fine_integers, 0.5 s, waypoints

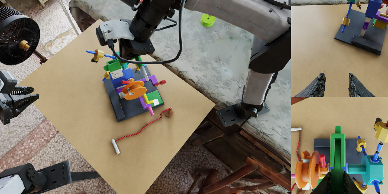R 218 -11 272, -2 53 -85, 100 5 0, 14. L 210 270 240, 34 -72 -61, -90 -43 0, 29. Camera -83 15 709, 36 -10 -93, -32 -95 -2
21782,-1123,27221,-18498,-19518,-5338,1375,21013,26989,23986,20829,-13069,10269,2892

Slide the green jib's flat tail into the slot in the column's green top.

21675,-1114,27591,-17417,-18647,-6341,734,21023,26975,24009,20804,-13072,10289,2924
